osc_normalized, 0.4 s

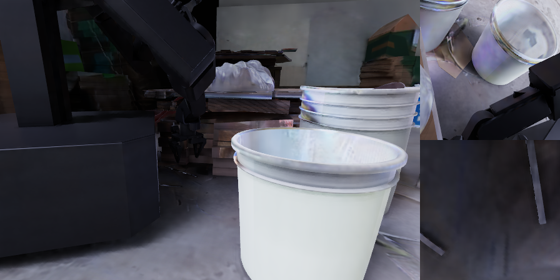R 301 44 95, -3 7 -100, 90 43 1, 82. L 351 145 573, 39 -76 -52, -64 -63 45, 28. Camera 191 -735 352, 24 94 -24, 97 -25 0

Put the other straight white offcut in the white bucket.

[0.004, 0.054, -0.063, 0.003, 0.010, 0.011, -0.68, 0.000, 0.000, 0.000, 0.000, 0.000, 0.000, 0.40]
